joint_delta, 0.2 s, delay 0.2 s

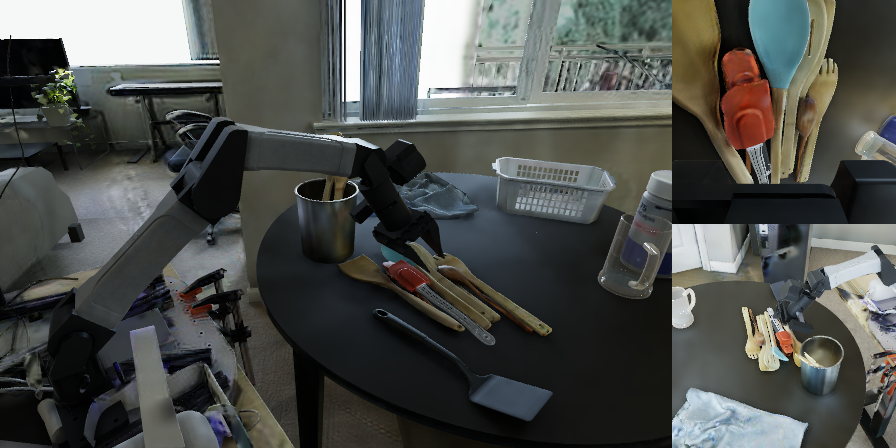R joints -13 141 127 -46 10 -92, 567 -200 92, 45 -27 -85, 85 -16 50, 37. Camera 4 -559 498, 59 67 -45, 74 -67 -1

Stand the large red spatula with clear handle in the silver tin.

R495546521480526455502
